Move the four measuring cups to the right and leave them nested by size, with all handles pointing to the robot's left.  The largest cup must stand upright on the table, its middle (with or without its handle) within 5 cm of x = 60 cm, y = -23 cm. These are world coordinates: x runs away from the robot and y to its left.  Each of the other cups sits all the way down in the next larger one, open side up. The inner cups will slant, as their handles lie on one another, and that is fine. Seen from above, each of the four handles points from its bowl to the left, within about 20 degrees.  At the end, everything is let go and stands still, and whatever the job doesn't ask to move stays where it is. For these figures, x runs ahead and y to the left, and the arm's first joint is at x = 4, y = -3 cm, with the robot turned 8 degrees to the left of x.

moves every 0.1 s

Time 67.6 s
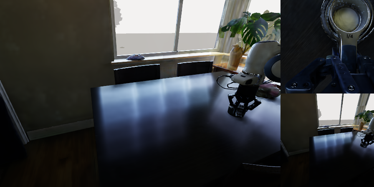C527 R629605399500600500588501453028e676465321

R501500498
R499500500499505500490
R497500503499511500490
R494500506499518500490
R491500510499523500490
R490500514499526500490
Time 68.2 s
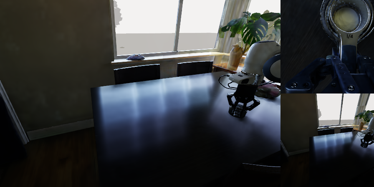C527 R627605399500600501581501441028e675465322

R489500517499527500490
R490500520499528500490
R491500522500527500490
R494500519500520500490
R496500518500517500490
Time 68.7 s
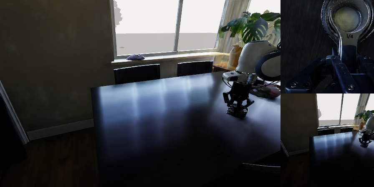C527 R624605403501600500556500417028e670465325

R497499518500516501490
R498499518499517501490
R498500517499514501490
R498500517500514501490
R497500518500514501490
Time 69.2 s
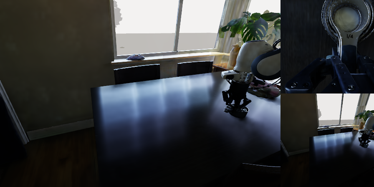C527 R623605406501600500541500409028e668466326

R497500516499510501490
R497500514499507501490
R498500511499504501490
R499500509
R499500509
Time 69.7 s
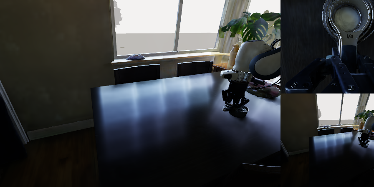C527 R623605408501600501535500406028e667466327

R499500509
R499500507
R500501504
R500500502
hold
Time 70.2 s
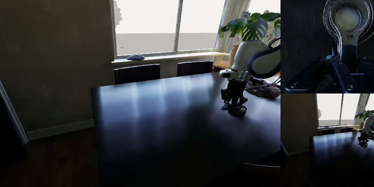C527 R622605410500600500533500405028e667467328

hold
hold
hold
hold
hold
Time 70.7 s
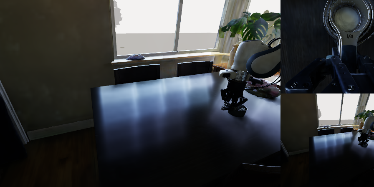C527 R623605410500600500534500406028e667468328

hold
hold
hold
R500500498500500501526
R500500498500500501526
R500500498500500501526
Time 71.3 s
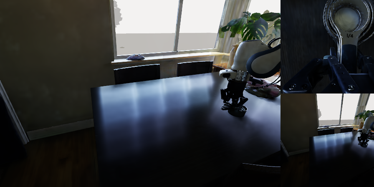C527 R623605410500600500534500406041e667468328

R500500499500500501518
R500500499500500501508
hold
hold
hold
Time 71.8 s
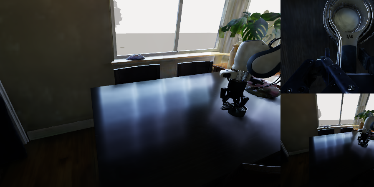C527 R623605410500600500534500406054e667468328

hold
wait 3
R500481497
R500462495
R502442497
R506427499500500497500
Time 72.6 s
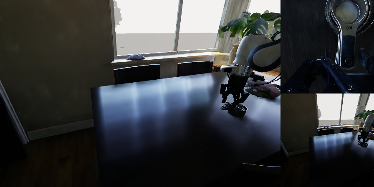C527 R620597411496600499533501406054e669465325

R509433498500499495500
R509444496500499495500
R508467494500499495500
R507483493500500496500
R507494494500500497500
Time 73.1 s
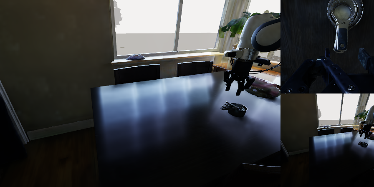C527 R621581411498600500534501406054e667456318

R506497495
R506497497
R505496499
R504495499
R504496499
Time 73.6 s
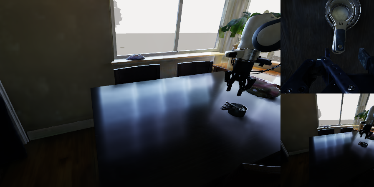C527 R622580410499600500534500406054e667455317

R503497499
R502499499
hold
hold
R501502501
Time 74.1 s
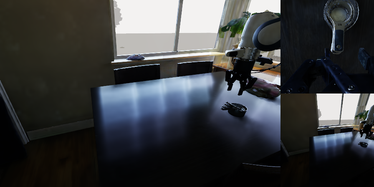C527 R623580410500600500534500406054e666454316

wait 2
R499501501
R498500502
R498500502
R498500502
R498500502
R498500502
R498500502
R498500502
R498500502
R498500502
R499501501
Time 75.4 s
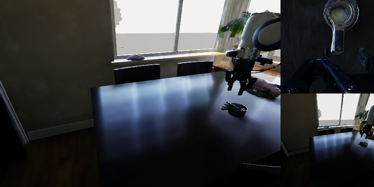C527 R623580410500600500534500406054e666454316

hold
hold
hold
hold
hold
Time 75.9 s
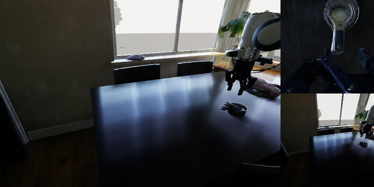C527 R623580410500600500534500406054e666454316

done
